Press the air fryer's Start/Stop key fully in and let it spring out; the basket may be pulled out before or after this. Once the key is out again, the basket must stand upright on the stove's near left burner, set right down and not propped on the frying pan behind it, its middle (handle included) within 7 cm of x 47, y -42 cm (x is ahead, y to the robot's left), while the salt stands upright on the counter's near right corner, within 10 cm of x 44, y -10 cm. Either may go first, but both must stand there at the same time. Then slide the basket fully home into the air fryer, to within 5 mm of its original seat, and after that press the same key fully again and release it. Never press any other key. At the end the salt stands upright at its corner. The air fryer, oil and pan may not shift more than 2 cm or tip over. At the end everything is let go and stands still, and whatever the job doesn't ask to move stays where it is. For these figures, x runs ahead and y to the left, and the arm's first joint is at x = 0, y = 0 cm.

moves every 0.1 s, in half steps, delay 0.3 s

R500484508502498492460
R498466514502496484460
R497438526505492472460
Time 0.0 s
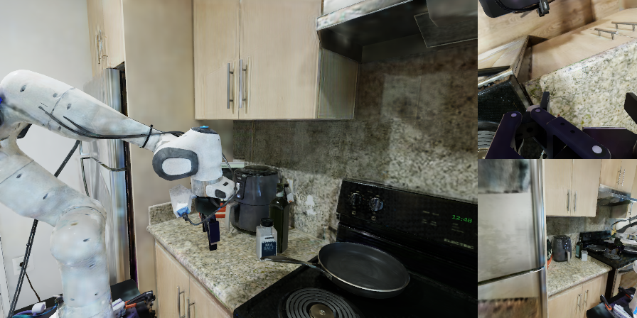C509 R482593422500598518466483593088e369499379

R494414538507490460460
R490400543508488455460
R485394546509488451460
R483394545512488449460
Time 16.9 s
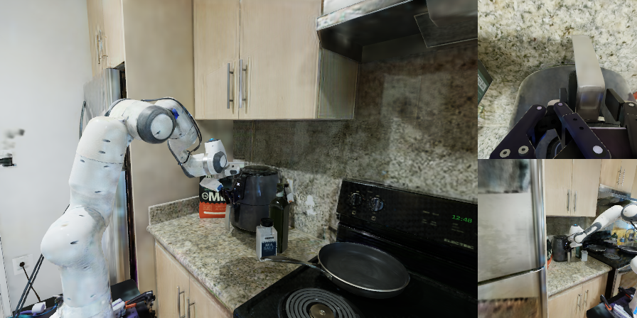C509 R497606537525595521436499577052e433501425

R512516518500504494500
R514510518500504494500
R517508521500504494500
R519506522
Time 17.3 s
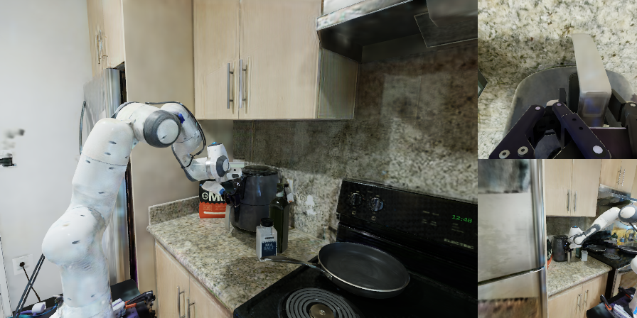C509 R499610539524595522436498577053e437503427

R521506520
R518506517
R513504512
R510502509
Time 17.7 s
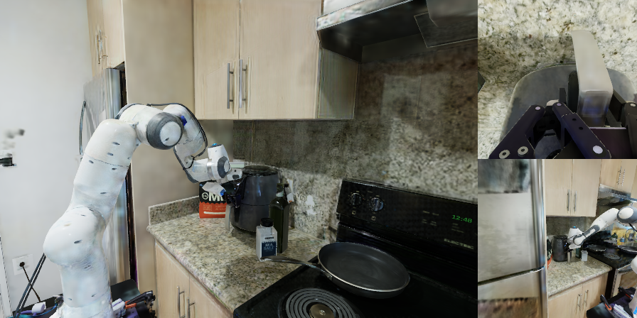C509 R500611540525594522436499577053e438504428

R508500508
R509500507
R507500506
R505502505
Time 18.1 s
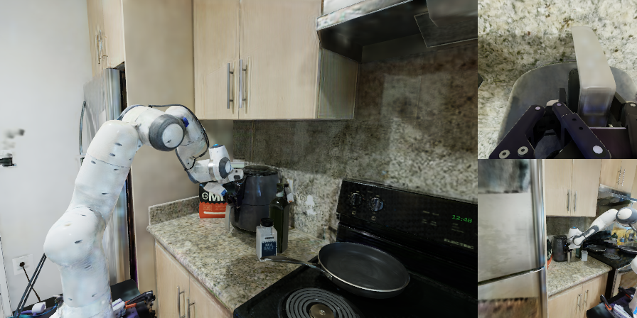C509 R501612541524594522436498577053e439505429

R503500503
R506500502
R506498502
R506498500
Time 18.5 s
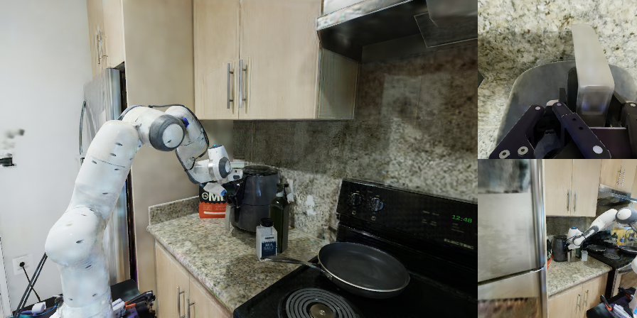C509 R501612542526594522437500578053e439505429

R506498500
R506498500
R506498500
R506498500
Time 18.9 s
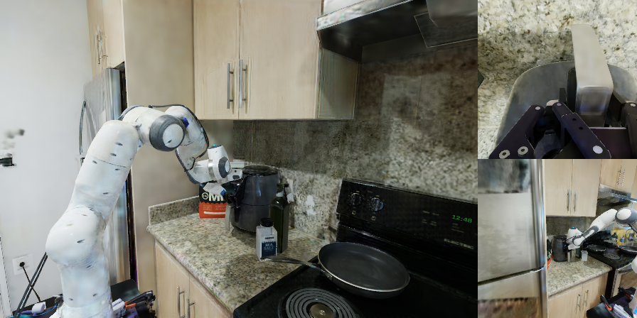C509 R501612542527594521437500578053e439506430

R506498500
R506498500502500501460
R506498500502500501460
R506498502502500501460
R506498502502500501461
R501498504502498501470
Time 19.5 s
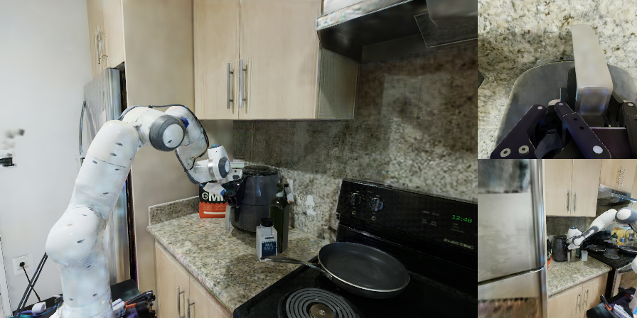C509 R501612542527594521437500578039e439506430

R501498504502498501470
R501498504502498501470
R501498504
R501498504
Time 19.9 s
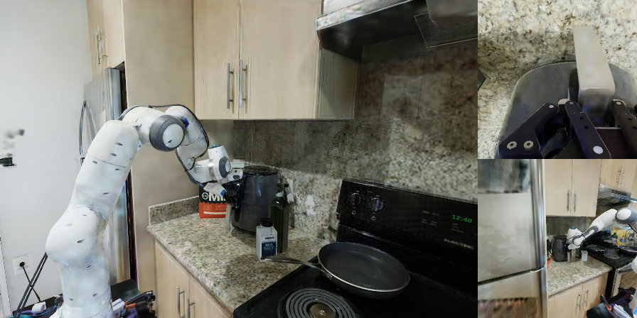C509 R502612541527594520438501578030e438505429

R501498504
R501498504
R501498504
R501498504
R501498504
R501498504
R501498504
R501498504
R501498504
R501498504
R501498504
R501498504
R501498504
R501498504
R501498504
R484494489
R469488477504498499490
R450488461
R432488446
R415488433
R399488422
R393486415
R394486411
R398486410
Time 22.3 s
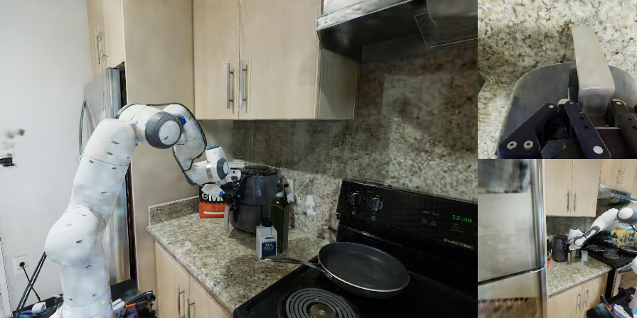C509 R497612539526594523437499578030e435502427

R401486408
R405484409498498493490
R411484409498498493490
R415484408498498491490
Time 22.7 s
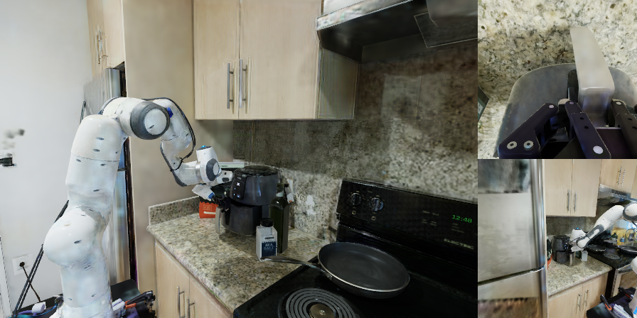C509 R486612531525594523438497578030e425497424

R420484407498498491490
R424484408499498489490
R425482411499498489490
R425480411499498489490
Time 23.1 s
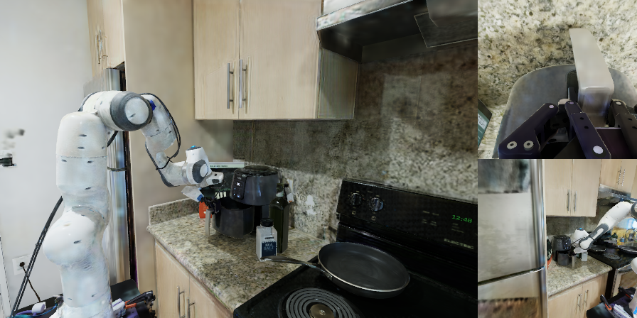C509 R475613524523595522438497578030e414493420

R429480410501498488490
R432456409504500487490
R436434408505500483490
R454386417505500483490
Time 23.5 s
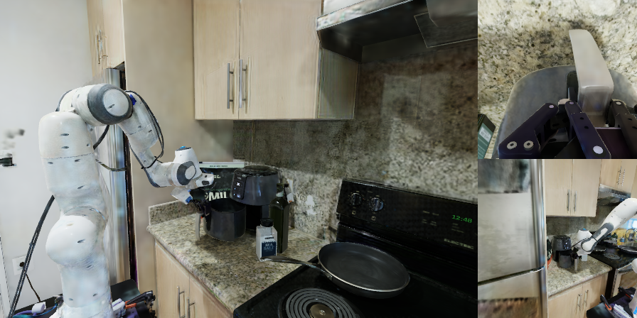C509 R463613516522595521437497578030e401491415

R473344426505500481490
R495356445509500482490
R508344440511500482490
R513344431510500486490
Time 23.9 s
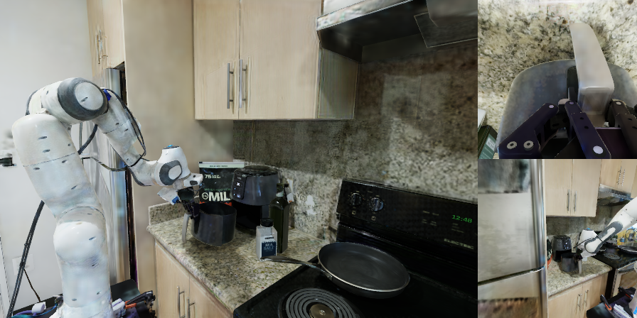C509 R453607508522596519437499578030e387491406

R518338414507500489490
R515370431507498489490
R515364431509498490490
R516364426508496492490
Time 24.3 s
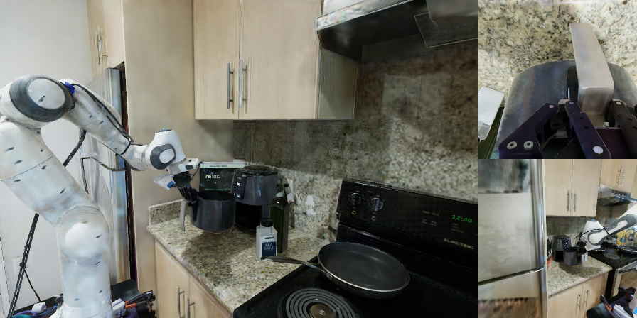C509 R455589500525595520438500579030e375494394

R522356413508496494490
R536356398510496492490
R548362387511496491490
R551390390509496490490
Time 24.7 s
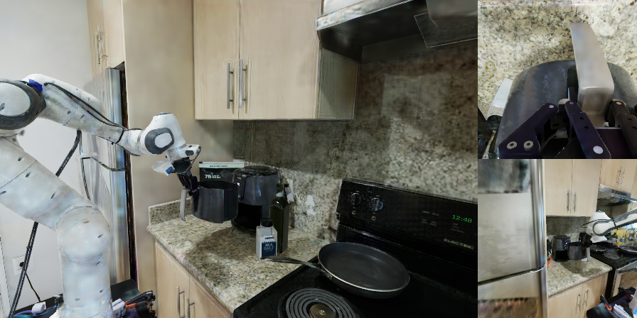C509 R458574490526595519439501579030e368498384

R552414394506498487490
R549432404505498489490
R538446431503498488490
R539452434505496489490
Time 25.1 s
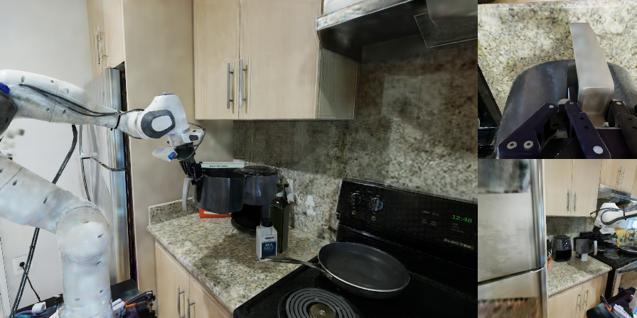C509 R465560474525594522439498579030e363503377

R541454433505496489490
R548454422505496489490
R541454434506496487490
R541456433506496487490
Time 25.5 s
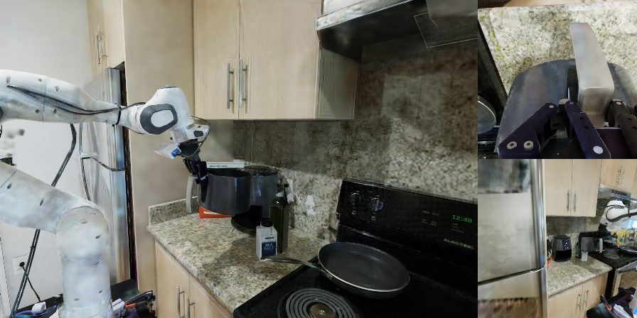C509 R470558465525595521439498579030e362504374

R542458431506496487490
R548460424504496487490
R538460438503496488490
R540460436505496489490
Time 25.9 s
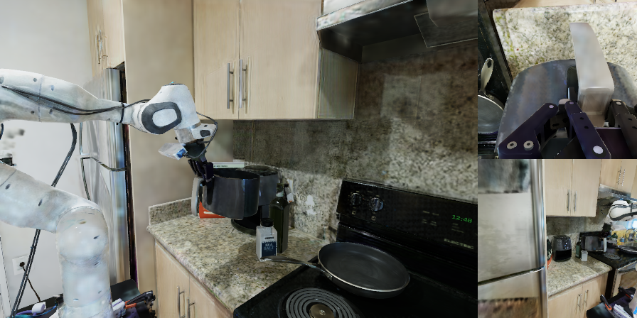C509 R478557454525594521439498580030e361505374

R542460437505496489490
R549462428505496489490
R543462443505496489490
R545464442503496488490
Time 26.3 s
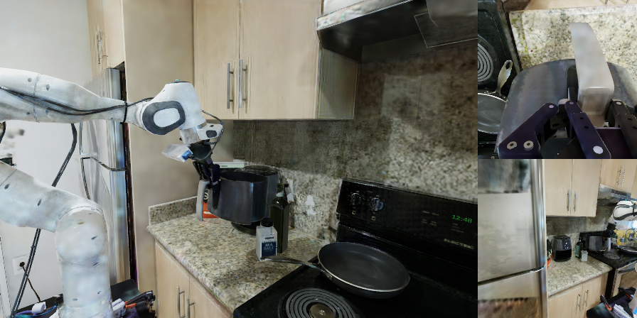C509 R484557444525594521440498580030e361505373

R547464440503494488490
R553466434503494488490
R545464448505496489490
R550466445505496489490
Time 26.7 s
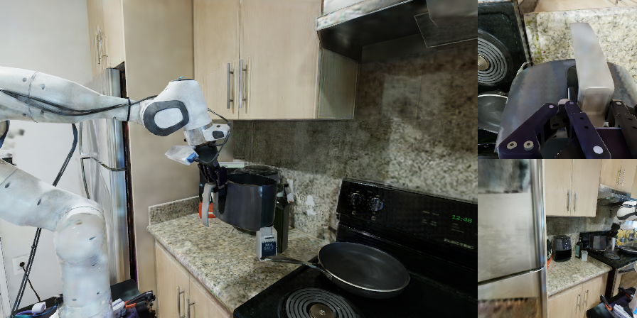C509 R490557434526594521440498580030e362505373

R553466444504496487490
R559468435504494487490
R551466450504494487490
R556468449506494487490
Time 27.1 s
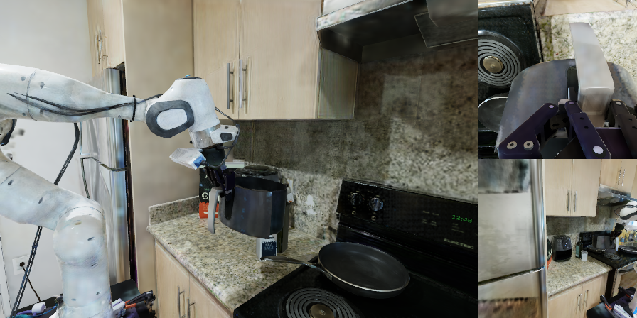C509 R496558422525595521441498581030e365503374

R558468448504496485490
R564470441504496485490
R556468455504496485490
R557472451504494485490
